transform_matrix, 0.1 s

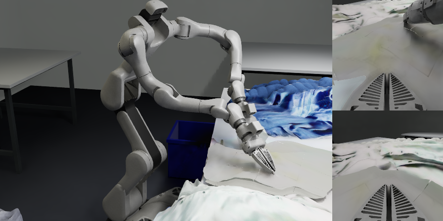R 762 -250 82, 76 -46 -47, -52 -86 0, 9. L 603 14 44, 56 -46 -69, -64 -77 0, 9. Base. Camera 1154 -1717 878, -50 80 -34, 85 53 0
right matrix: 0.401 -0.518 0.756 0.762 -0.241 -0.856 -0.458 -0.250 0.884 0.002 -0.468 0.082; gripper: 0.009
left matrix: 0.533 -0.638 0.556 0.603 -0.438 -0.770 -0.463 0.014 0.724 0.003 -0.690 0.044; gripper: 0.009
base: 0.000 0.000 0.000

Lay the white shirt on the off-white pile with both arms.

right matrix: 0.401 -0.519 0.755 0.762 -0.241 -0.855 -0.459 -0.248 0.884 0.002 -0.468 0.093; gripper: 0.000
left matrix: 0.533 -0.637 0.557 0.603 -0.436 -0.771 -0.464 0.013 0.725 0.005 -0.689 0.047; gripper: 0.000
